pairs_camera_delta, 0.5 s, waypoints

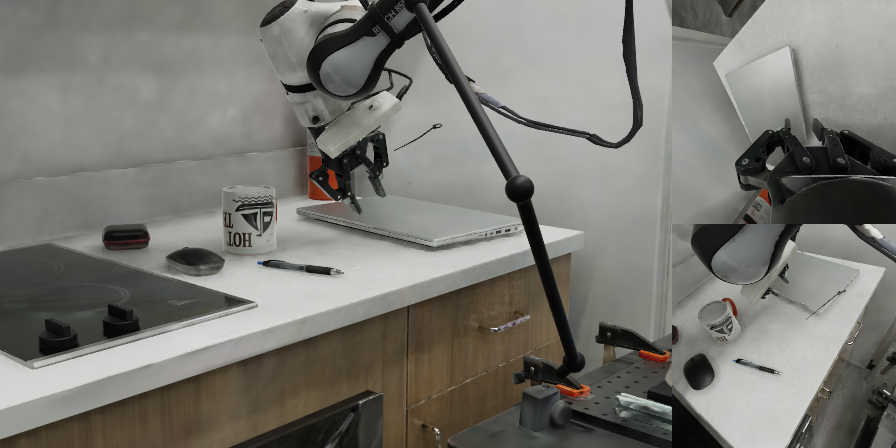R 51 -41 1473, 39 77 49, -78 56 -26, 41. Camera 316, 0 -98 -20

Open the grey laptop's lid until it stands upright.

position x=+10 y=+16 z=+12 rotation rx=+7.9 ry=-4.3 rz=-24.2 grip=+1
